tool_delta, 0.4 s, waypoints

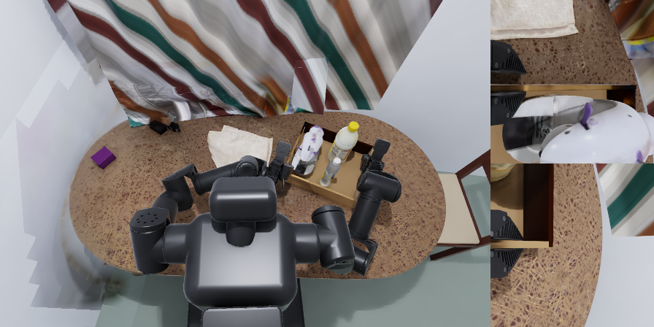R 549 1148 634, 30 69 66, 91 -1 -41, 9. L 166 1128 589, 25 80 55, 91 0 -42, 23. Camera 1206, -1 88 47, 100 1 0

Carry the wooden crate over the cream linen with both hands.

R498499501501499500491 L499503513500500500499
